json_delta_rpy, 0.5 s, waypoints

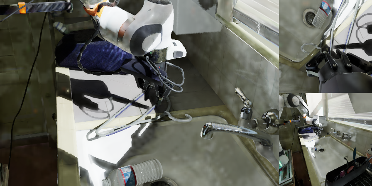R 557 368 42, 2 14 -99, -68 73 9, 40. Camera 253 -559 637, 23 83 -51, 96 -27 0

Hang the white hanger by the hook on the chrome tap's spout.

{"arm": {"position": {"x": -0.8, "y": 0.5, "z": -32.5}, "rotation": {"roll": 0.1, "pitch": -0.4, "yaw": 0.5}}}
